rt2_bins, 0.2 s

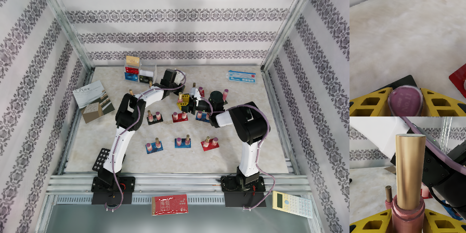R 365 -11 159, 22 98 0, 98 -22 0, 24. L 565 -18 36, 62 -45 -65, -58 -81 1, 24. Camera -174 0 957, 50 1 -87, 0 -100 -2

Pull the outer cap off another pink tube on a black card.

0 128 128 128 128 128 128 255 128 128 129 128 128 128 255
